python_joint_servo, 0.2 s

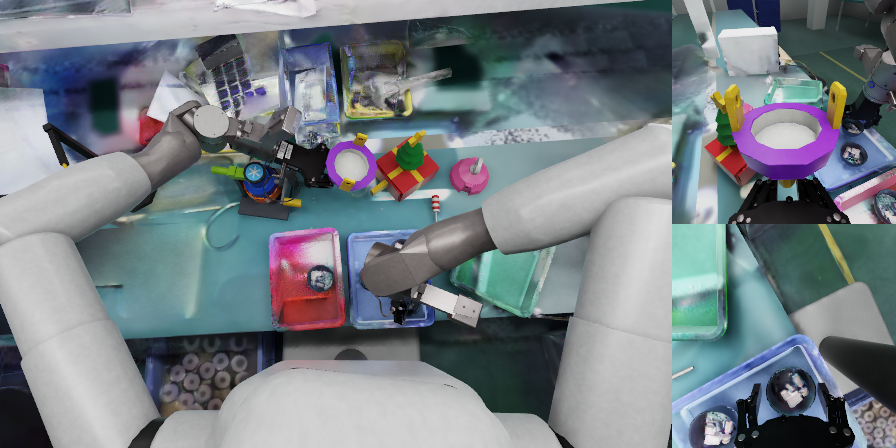R joints 101 15 -133 -119 -35 -51 46, 189 -126 42, -11 -24 -97, -90 43 0, 69. L joints -90 34 125 -70 -80 -26 -62, 425 17 177, -24 -90 -36, -97 26 0, 20. Camera 138 3 855, 27 4 -96, 1 -100 -4
right.servo_j([1.768, 0.259, -2.328, -2.076, -0.614, -0.884, 0.807])
right.gripper.move(0.069)
left.servo_j([-1.568, 0.596, 2.187, -1.223, -1.400, -0.448, -1.077])
left.gripper.move(0.020)

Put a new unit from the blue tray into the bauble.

right.servo_j([1.756, 0.259, -2.328, -2.071, -0.623, -0.883, 0.805])
right.gripper.move(0.066)
left.gripper.move(0.000)
